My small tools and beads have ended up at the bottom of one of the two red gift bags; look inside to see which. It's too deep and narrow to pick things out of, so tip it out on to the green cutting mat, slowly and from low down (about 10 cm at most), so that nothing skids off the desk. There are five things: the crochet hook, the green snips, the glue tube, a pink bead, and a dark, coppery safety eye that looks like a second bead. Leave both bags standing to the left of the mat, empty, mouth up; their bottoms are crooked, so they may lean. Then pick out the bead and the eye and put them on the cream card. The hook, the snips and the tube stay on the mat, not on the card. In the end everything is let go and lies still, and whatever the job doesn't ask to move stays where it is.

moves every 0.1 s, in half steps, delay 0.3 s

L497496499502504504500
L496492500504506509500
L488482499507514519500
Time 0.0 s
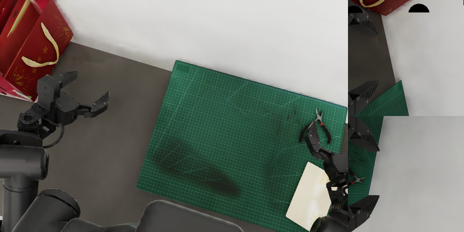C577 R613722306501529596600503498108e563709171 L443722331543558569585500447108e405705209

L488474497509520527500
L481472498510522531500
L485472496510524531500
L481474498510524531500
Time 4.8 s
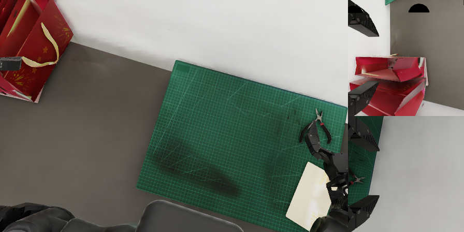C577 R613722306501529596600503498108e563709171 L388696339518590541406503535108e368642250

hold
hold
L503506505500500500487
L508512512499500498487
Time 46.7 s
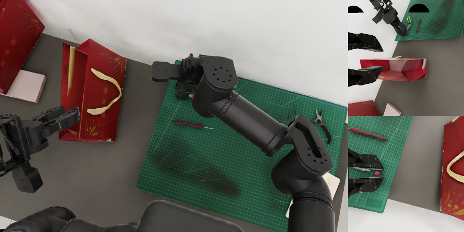C577 R503750331479598500498500600015e567673263 L433696301535576555407534512040e371649204

hold
R501470502
R501438502
R498446505
R498476505
R500496500
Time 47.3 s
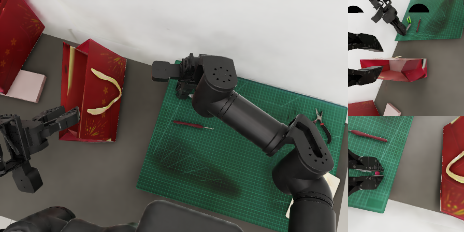C577 R503747330479598499498500600011e567672263 L433696301535576555407534512040e371649204

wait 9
R515500490
R531500481501498497490
R549502468
R558502459500498496490
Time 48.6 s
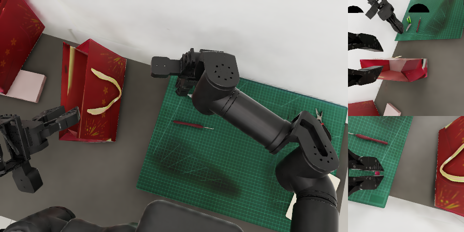C577 R504742331479598500498499600011e569670264 L433696301535576555407534512040e371649204

R564504458
R560504458500498496490
R561504457
R561504457500496496490
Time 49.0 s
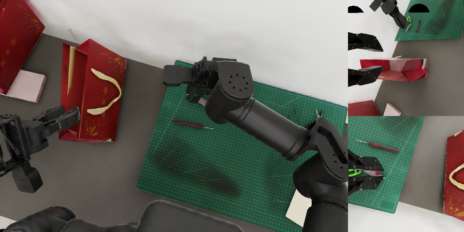C577 R513742325480598500497499600011e580670260 L433696301535576555407534512040e371649204

R541504474
R538504473
R549502463501498497490
R564504458
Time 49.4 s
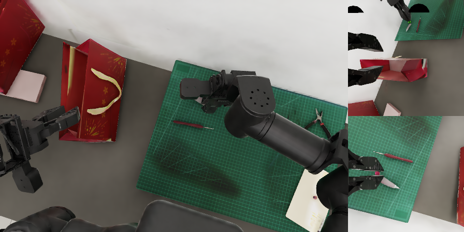C577 R525742317483599500496499600011e592670254 L433696301535576555407534512040e371649204

R538504473
R538504473498498496490
R550500465
R565502460500498496490
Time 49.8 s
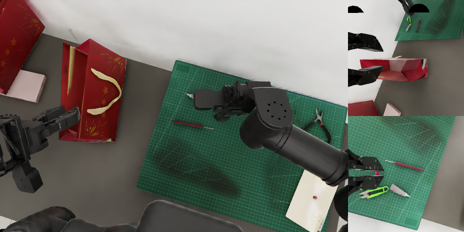C577 R535742310484599500495499600011e600669247 L433696301535576555407534512040e371649204

R541504474
R538504473
R549502463501498497490
R564502458500498496490
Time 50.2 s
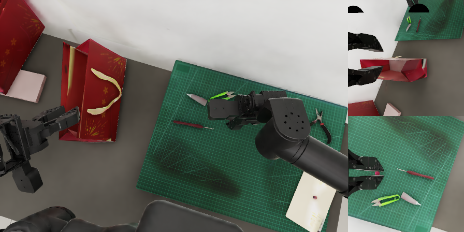C577 R545742304486599500493499600011e609667239 L433696301535576555407534512040e371649204

R538502473
R540504472
R549504463501498497490
R564502458500500496490
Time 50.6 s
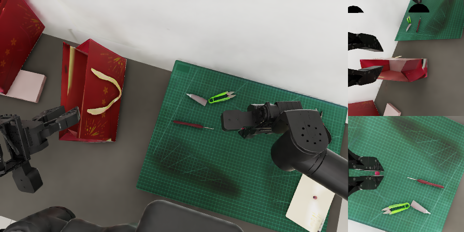C577 R554742298488599500492499600011e615665232 L433696301535576555407534512040e371649204

R539502475
R539502475501498497490
R548502466501498497490
R564502458500500496490
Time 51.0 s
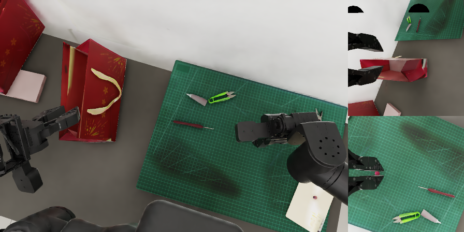C577 R563742291490599500491499600011e620662222 L433696301535576555407534512040e371649204

R538502473
R538502473499500498490
R550502465501498497490
R564502458500498496490
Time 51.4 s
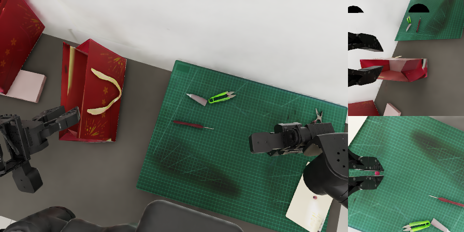C577 R573742285492600500490499600011e624658213 L433696301535576555407534512040e371649204

R540502472
R541502474
R550504465500498496490
R565504455
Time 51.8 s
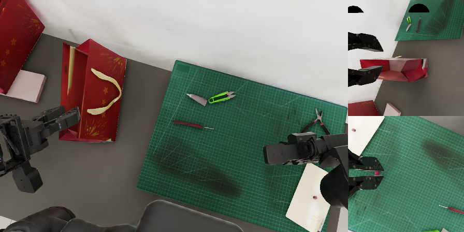C577 R582741278494600500488499599011e627653203 L433696301535576555407534512040e371649204

R537504471
R540508472499500498490
R550510465499498498490
R557512461
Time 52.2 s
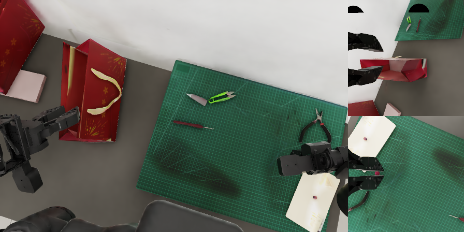C577 R592741272496600501487499599011e628648195 L433696301535576555407534512040e371649204

R549512468500500496490
R540512472
R532510474
R528508480
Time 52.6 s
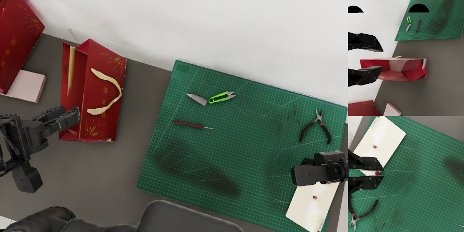C577 R601743266497600501486499599011e628644188 L433696301535576555407534512040e371649204

R523508484499500498490
R516508488
R513506489
R513506489
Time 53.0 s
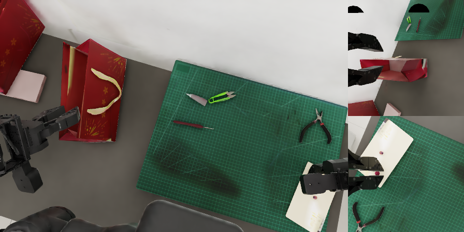C577 R607744262498600501486499599011e627642183 L433696301535576555407534512040e371649204

R514506489
R514506489499500498490
R515506490
R508506494
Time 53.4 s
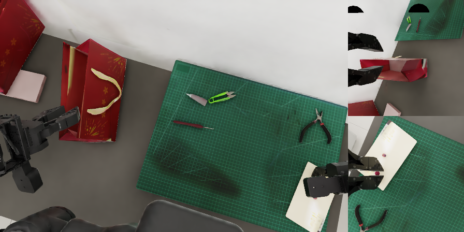C577 R609744260498600501486499599011e627641182 L433696301535576555407534512040e371649204

R505504496
R501504497
R501504497
R501504497
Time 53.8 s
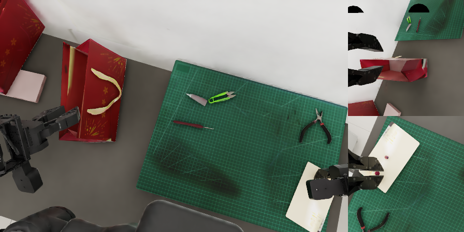C577 R611745259499600501486499599011e627640181 L433696301535576555407534512040e371649204

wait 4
R500506500
R500512500
R498510501
R498512501
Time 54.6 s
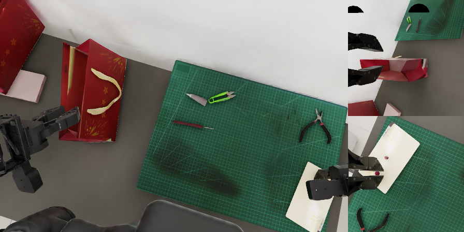C577 R611746259499600501486499599011e627640181 L433696301535576555407534512040e371649204

R498514501
R499512498
R499510498
R500512500
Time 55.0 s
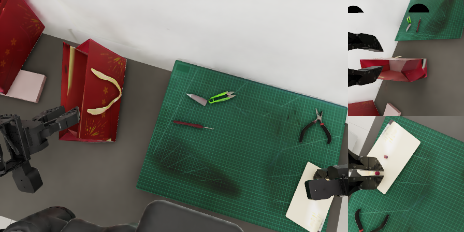C577 R611748259499600501486499599011e627641182 L433696301535576555407534512040e371649204

R498512501
R500500500
hold
hold
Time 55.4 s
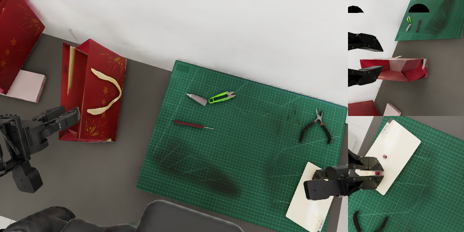C577 R611749259499600501486499599011e627642182 L433696301535576555407534512040e371649204

R500498500
R499496498
R499496498
hold
R498496501
R498496501500500500514
R501498502500500500514
R501498502500500500511
R501498502500500500505
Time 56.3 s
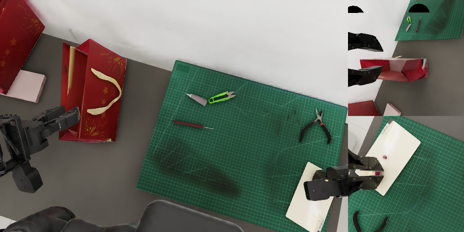C577 R611749258499600500486500599011e627641182 L433696301535576555407534512040e371649204

hold
hold
hold
hold
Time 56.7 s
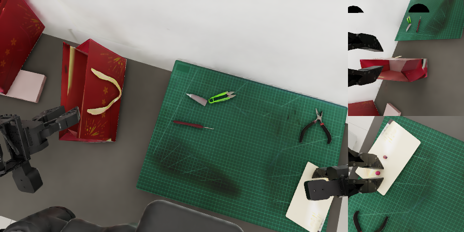C577 R611749259499600500486500599022e627641182 L433696301535576555407534512040e371649204

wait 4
R500480500
R500458500
R501436502502500499515
R501424502502500499515
R502430504502500499523
R503440505502500499516
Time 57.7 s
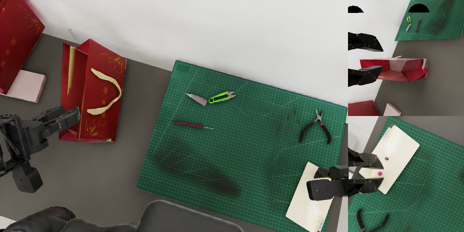C577 R611743258499600500486500599024e627640180 L433696301535576555407534512040e371649204

R502466504502500499510
R502488504
hold
hold
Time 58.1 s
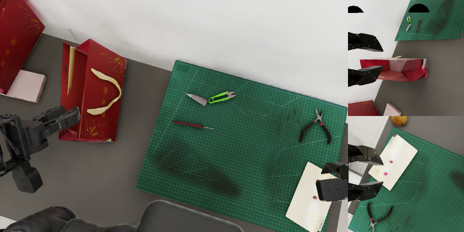C577 R611731259499600500486500599046e626636176 L433696301535576555407534512040e371649204

hold
hold
hold
hold
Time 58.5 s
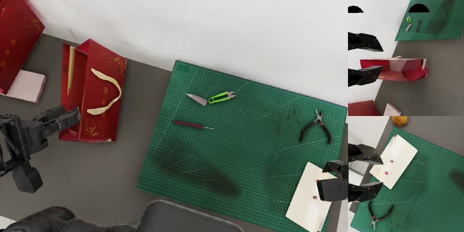C577 R611730259499600500486499599048e626636176 L433696301535576555407534512040e371649204

hold
hold
hold
hold
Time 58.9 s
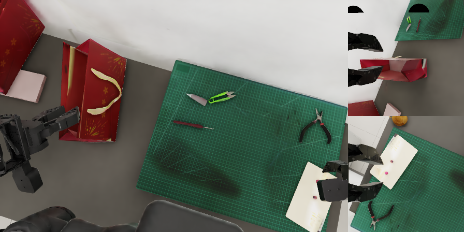C577 R611730259499600500486499599048e626636176 L433696301535576555407534512040e371649204

hold
hold
hold
hold
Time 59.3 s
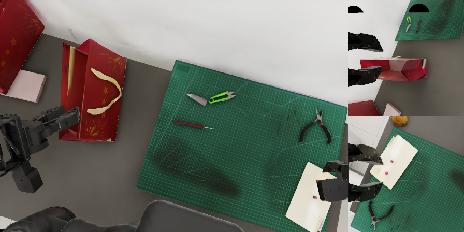C577 R611730259499600501486499599048e625636176 L433696301535576555407534512040e371649204

done
